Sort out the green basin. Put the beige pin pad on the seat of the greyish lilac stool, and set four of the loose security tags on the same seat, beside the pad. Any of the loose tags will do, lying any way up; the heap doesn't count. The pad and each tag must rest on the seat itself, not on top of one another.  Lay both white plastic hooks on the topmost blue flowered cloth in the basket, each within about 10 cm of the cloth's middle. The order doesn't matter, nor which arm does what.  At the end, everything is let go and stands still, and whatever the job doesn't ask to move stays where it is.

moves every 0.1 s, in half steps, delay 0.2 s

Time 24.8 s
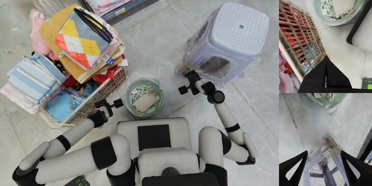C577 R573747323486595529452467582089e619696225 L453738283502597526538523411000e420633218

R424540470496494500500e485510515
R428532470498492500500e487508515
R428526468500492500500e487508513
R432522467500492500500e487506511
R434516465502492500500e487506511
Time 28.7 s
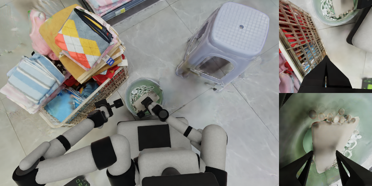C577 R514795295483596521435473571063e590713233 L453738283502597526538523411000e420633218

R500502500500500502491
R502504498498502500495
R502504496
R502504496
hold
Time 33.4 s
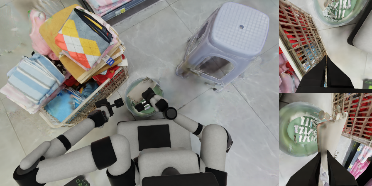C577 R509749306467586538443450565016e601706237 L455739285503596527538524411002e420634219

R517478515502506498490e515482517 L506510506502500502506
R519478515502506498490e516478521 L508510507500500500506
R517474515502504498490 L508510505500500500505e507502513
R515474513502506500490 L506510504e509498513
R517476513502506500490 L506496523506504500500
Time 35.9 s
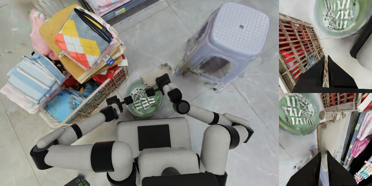C577 R529722321480584551460446574015e614685250 L467748293506594535537530412008e422646231

R519472515504506498490 L510512507502500498507
R519476515504506500490 L512512507
R515474513502506500490 L515510509
R519474515504508500490e509466513 L515512509502500498500
R517474513504506500490e509462513 L509512509
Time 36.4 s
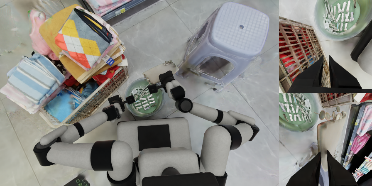C577 R533717324484584553464446576015e616679253 L470750294507593536536531412014e423649233

R519472515504506498490 L510512507502500500500
R517474515502506498490 L511510509
R517474515504506500490 L512512507502500500500
R519474515504506500490 L511512509504500500500
R519472515504506500490 L511512509
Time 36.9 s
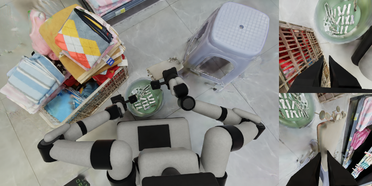C577 R538712327488583554468445577015e618673255 L473753296507592537536532413014e424653236

R517474513504506500490 L512510507502500498500
R519474513504506498490 L511510509
R517476513504506498490 L511512509502500500500
R517476513502506500490 L513510509504502500500
R515478511502506500490 L514510507e500526496
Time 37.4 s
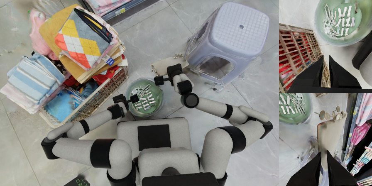C577 R543707330492582557472444578015e619665256 L476755297508592539537534413014e424657237

R519472515506506498490 L509510509502500500507e500528496
R519472515506506500490e506466502 L516514499500500498507
R521472516504506500490e506464502 L522514498
R523472518504506498490 L518510505
R521476516504508498490 L513506511504502498500
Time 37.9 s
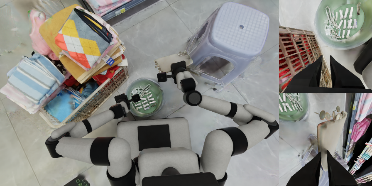C577 R547701333495582557476443579015e621659256 L479758299509591540536535414020e425662238

R523476518504508500490 L509510511
R523476518504508500490 L509512509
R521480514502506498490e502466500 L515508511e504530496
R519484510500506498490e502462500 L513508511504500500500e502530494
R525474518504508498490 L518514497
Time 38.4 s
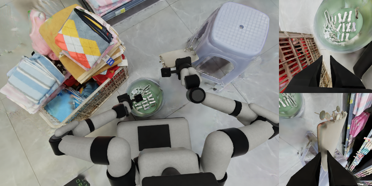C577 R552697335498581558481442579015e621655256 L481759302508590543536538415020e426665239

R525474518506508498490 L522514496500502498500
R525478516504508498490 L518510503
R525478516504508500490 L512512503502502500500
R525476518504508500490e500470498 L512514503e504526494
R525480514502508498490e500466498 L514514503502500498500e505528492
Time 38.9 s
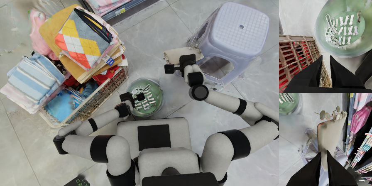C577 R557692338502580560485440579015e622649256 L485761303510589544536538415020e428670239

R523476516504508498490 L516514499
R521476516504506498490 L518510503502502498505
R523480516504508498490 L517508509504502498505
R527478516504508498490 L512512507
R525478516504508500490e500470496 L514510507
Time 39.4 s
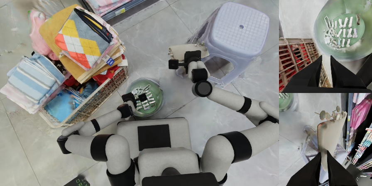C577 R562689341507579561490440579015e622644255 L488764303511589545535539415024e429675239

R525478514502508500490e498468496 L513508509504500500500e509528493
R525474516504508498490 L513508509e509530491
R523476516504506498490 L516516497
R525478516504508498490 L522512498500502496500
R525480516504508498490 L518508505
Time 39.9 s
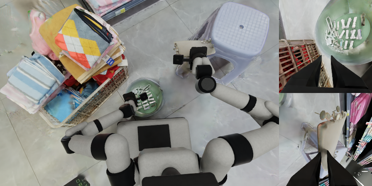C577 R568684344511578562494438579014e622640254 L491766305511588547535541416024e431680238

R525480516504508500490e498478496 L510514503
R527480516502508500490e498476496 L516510505
R527476518504506498490 L516510505502502498500
R523480516504506498490 L516510505e511526491
R525484516504506498490 L514514505502500500500e511528489
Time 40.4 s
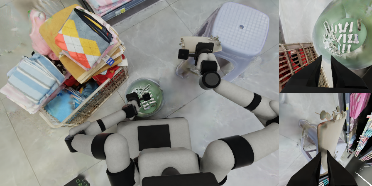C577 R574681347515577562500437578014e622636254 L494768306512587548535542416024e433683239

R525480518504506498490 L518516497
R525480516502508500490 L520512500500500498500
R525482516502506500490e496482498 L512512503502500500506
R523484516502506500490e496482498 L512512503502500498506
R525482518504506498490 L514510505
